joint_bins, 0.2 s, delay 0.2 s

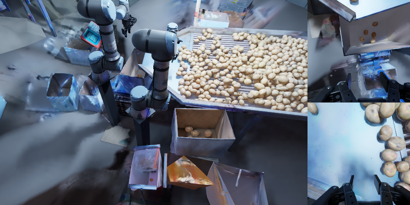R joints -56 -97 -116 -57 90 14, 472 -96 112, 0 0 -100, 33 -94 0, 48. L joints -54 -91 -120 -59 90 104, 438 406 130, 0 0 -100, -93 -38 0, 67. Camera -490 -894 1203, 41 43 -80, 72 -70 0

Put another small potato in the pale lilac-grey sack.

134 105 158 121 128 116 139 128 128 128 128 128 128 193
